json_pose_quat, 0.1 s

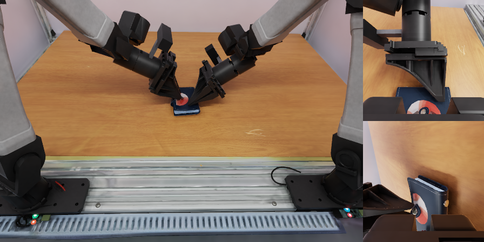R 262 -20 32, -8 81 -57, 1 -58 -82, 0. L 291 22 37, 3 -86 -50, -100 -6 3, 16. Camera -196 31 425, 70 -3 -71, -3 -100 2
{"right": {"position": [0.262, -0.020, 0.032], "rotation": [0.460, -0.887, -0.022, 0.035], "gripper": 0.000}, "left": {"position": [0.291, 0.022, 0.037], "rotation": [0.353, 0.636, -0.588, 0.354], "gripper": 0.016}}

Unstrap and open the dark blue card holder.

{"right": {"position": [0.266, -0.025, 0.024], "rotation": [0.440, -0.898, -0.019, 0.020]}, "left": {"position": [0.295, 0.020, 0.046], "rotation": [0.353, 0.629, -0.589, 0.364], "gripper": 0.000}}
